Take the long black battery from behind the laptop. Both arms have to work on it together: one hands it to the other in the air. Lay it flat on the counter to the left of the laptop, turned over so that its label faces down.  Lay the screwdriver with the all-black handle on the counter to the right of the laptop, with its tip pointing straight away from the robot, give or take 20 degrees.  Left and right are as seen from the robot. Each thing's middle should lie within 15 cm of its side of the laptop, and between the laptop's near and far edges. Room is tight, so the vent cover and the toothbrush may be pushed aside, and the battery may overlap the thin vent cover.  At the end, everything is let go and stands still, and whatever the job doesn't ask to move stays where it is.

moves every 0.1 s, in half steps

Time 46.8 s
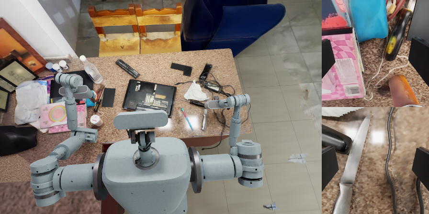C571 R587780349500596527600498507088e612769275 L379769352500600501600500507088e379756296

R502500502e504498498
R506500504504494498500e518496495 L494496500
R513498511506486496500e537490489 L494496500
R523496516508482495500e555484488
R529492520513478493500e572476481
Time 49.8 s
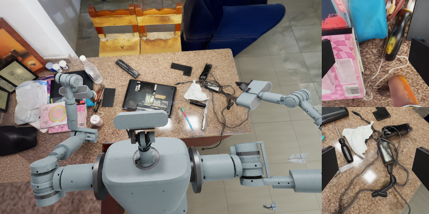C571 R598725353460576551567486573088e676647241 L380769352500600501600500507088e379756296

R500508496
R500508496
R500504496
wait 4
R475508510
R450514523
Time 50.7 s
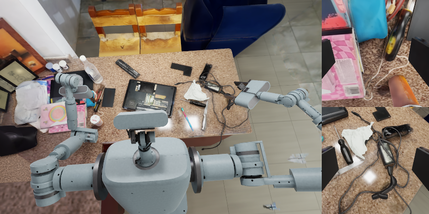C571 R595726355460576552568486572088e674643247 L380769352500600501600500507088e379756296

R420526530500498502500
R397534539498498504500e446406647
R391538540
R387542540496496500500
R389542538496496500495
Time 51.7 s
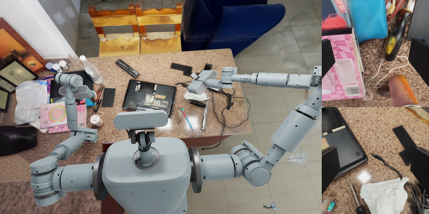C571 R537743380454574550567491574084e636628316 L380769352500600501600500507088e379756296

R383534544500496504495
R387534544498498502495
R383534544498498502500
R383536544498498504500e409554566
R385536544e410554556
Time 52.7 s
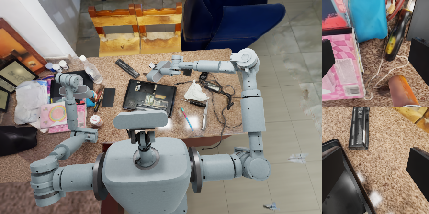C571 R476759406449572547565497576074e587656345 L380769352500600501600500507088e379756296

R389532544500500504500
R393532545500500504500
R407528534
R424524527498500504500
R447516518
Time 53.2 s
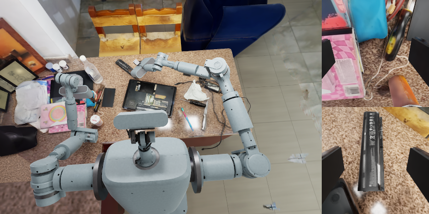C571 R453765416446570547565499576074e567673347 L380769352500600501600500507088e379756296

R465510512
R484504505
R496502500
hold
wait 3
R496520506
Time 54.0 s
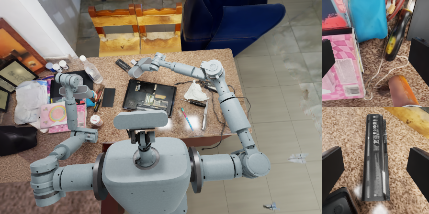C571 R448767417446570546565499576074e563677346 L380769352500600501600500507088e379756296

R489542513
R487556517
R483564515498500502500
R483558515
R481550511
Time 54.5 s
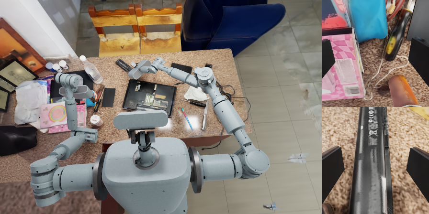C571 R445782422446570546565500576074e557693343 L380769352500600501600500507088e379756296

R485538507
R489528507
R494514502498500500460
R498504498498500500460
R500500500500500500460
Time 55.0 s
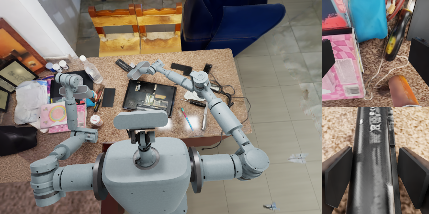C571 R443787423446570546565500576051e552699340 L380769352500600501600500507088e379756296

R500500500500500500460
R500500500500500500460
R500500500500500500460
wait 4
R500472498 L506478500
R500446494 L512456501
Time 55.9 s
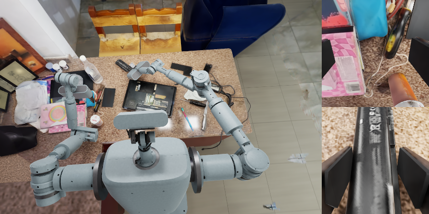C571 R443784422446571545564501576051e555696342 L380766352500600500600500508088e381755298

R507416484495504510490 L527430510502498494500
R512396473487510519490 L541412515503496486500
R522414469480514531490 L562418528506494472500
R525440464473518540490 L577432540509490459500
R529456462469520540490 L579454542509488453500
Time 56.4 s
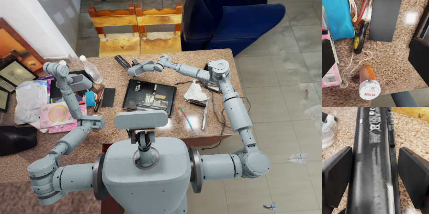C571 R446764413433563540569532565051e573682347 L394747359523597506596476514088e393744311

R529460460469520542490 L577472542507488452500
R527456460471520544490 L577480540508488450500e538496501
R529458458471520542490 L577480540508488450500e529506492
R531460460469520540490 L572482537507488452500
R529460462467512540490 L573482539507488452500
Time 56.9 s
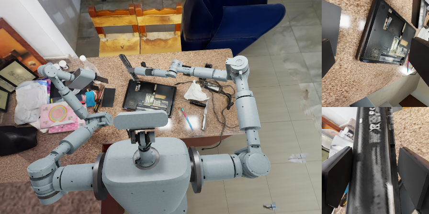C571 R452751402418543537556575536051e592681348 L415741370563576518573435520088e406743311

R510480467482508523490 L543490519504492472500e503518482
R506494496500508504490e553626482 L512498503500498494500e467522486
R515476489491516519490e571666463 L527496516503496480495
R526450478475524542490e578676441 L562484534507490458495
R531456464469522544490 L576482537506488450500e537530460
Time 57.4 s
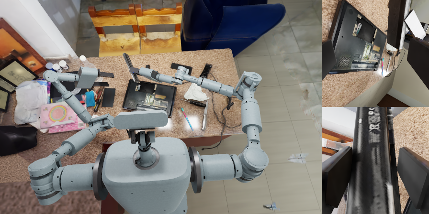C571 R457744395414530542540590516051e608711339 L428737377580555526551416521085e411747305

R529460460469522544490 L578482538506488450500e529538452
R529466460469520542490 L566488531505488456500
R527464464471518540490 L562486528505490458500
R520468467476516534490 L554488526505492464500e523526458
R518478473478514529490 L543492521504494472500e501532458
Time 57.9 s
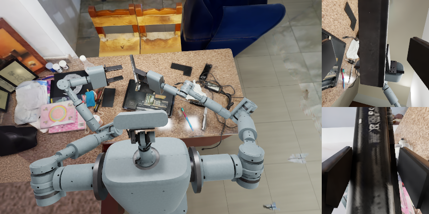C571 R463735385415511552505599486051e611744317 L444732386591519537512403519085e419754294

R512486479484510521490 L527500512501496482500
R507492486491506513490 L520498507501496488500
R503494492496502506490 L512498505500498494500e489516483
Le477516490
L498504498
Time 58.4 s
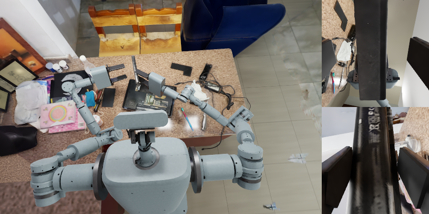C571 R464733383416508554496598480051e608752309 L447732387591512539505402519085e419757290

hold
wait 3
L521504510502500498493
L543508521502502498493
L556508524500502500494e486510493
L558510526500502500495e475516490
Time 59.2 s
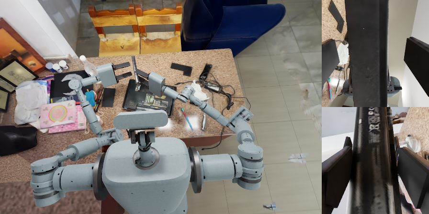C571 R464733383416507554496598480051e608752309 L457733392592510539503402518077e419758289

L543514519
L529508512
L516502505502500500460e480510495
L504500500502500500460e474512494
L500504498500500500460
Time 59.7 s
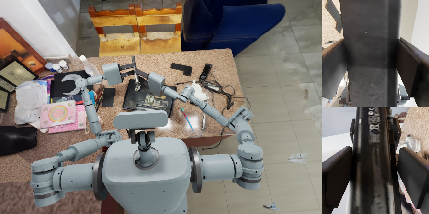C571 R464733383416507554496598480051e608752309 L463735394592510538504402517051e416759288

L500500500500500500460
L500500500500500500460
L498500500500500500460
hold
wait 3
R500500500500500500520
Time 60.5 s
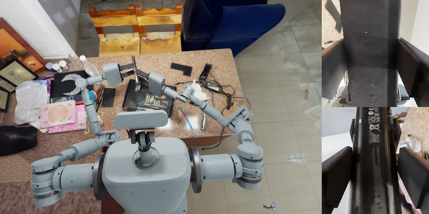C571 R464732383416507554496598481053e608752309 L462735394592510538504402517051e416760288

R502500500500500500520
R500500500500500500514
hold
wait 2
R523498486
R546496471
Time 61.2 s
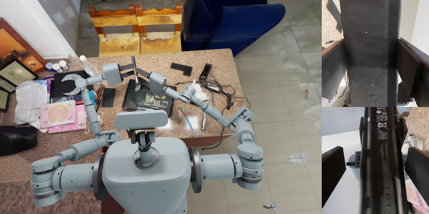C571 R465730382416506554496598482070e610752309 L462735394592511538504402517051e416760288

R579506459507492490500 L488510493501504512490e436512503
R602516453511482481500 L473520486500506526490e401512511
R601526467518472469500 L454536477503510544490
R587534484523466462500 L442542474504514554490
R590534496525466460500 L436540475504514558490e401472543
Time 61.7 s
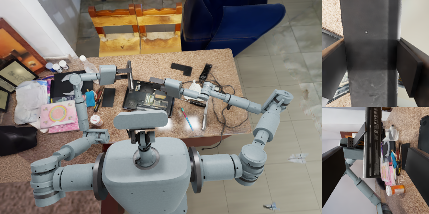C571 R487736370408518535518598496070e642708320 L452743389586542530539409514051e394759294

R596534497527466458500e478112585 L436540475504514560490e409468542
R614542502532462450500e434144548 L436542473504516558490
R628540503534458446500e413194512 L436538473504516558490
R618536500534458448500e409278490 L436538473506514561490
R593532493529462456500 L436538473506516561490
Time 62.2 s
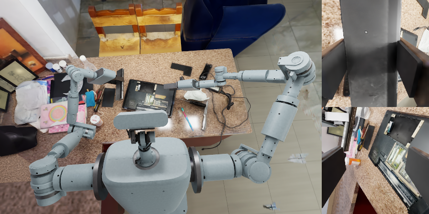C571 R511746366413548511549581531070e628640329 L435755381554581521583444502051e376750303

R581534488525464460500 L438540474504516558490
R579532486523464464500 L436540473504514558490e483480519
R579532486523464464500 L438546472504514556490e491490509
R579532486523464462500e421436484 L440552474504514556490
R579534484525464462500e417442484 L457578481501510540490
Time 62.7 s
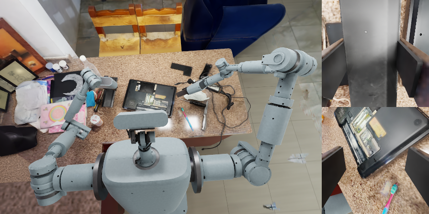C571 R532755361434575498556552565070e609620326 L419768374510597520599493488051e370746305

R581534484523464462500 L479598490501506520490
R579532484521464461500 L490584493499502508490e503538460
R579532484523462462500 L494566494e511534465
R577530483523464464500 L502546496
R573530483520466465500 L500534498
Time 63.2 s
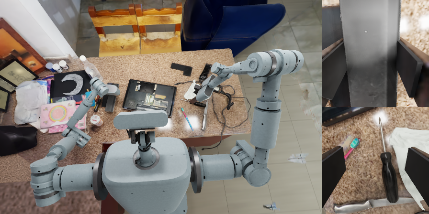C571 R554764357465594499542516589070e590611322 L417786373504598520599499487051e369753298

R561524486516472471500 L498518500
R549518489514476475500 L498506498
R537514493509482483500
R523510494505490490500
R512504497504496494500
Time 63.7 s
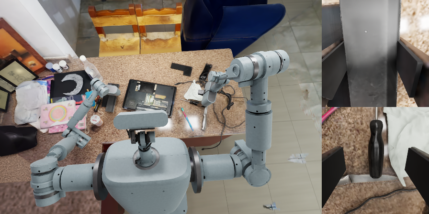C571 R564768355482598505528501596070e580609320 L417787373504598520599499487051e368753297

R502500498
R500500500
hold
hold
R500514500503500510489 L500500500500500500514
R500526500504500522489 L500500500500500500513
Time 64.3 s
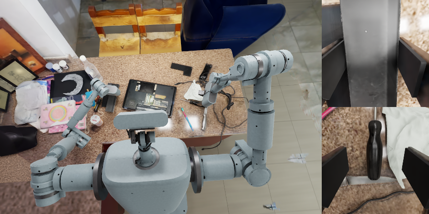C571 R565770355477597507527499596062e586611321 L417787373504598520599499487060e368753297

R502542498506502532480 L500500500500500500508
R502554500509504537482
R500558496504504522493 L500468500
R502558494499504508500 L500438500
R500546496 L506420502
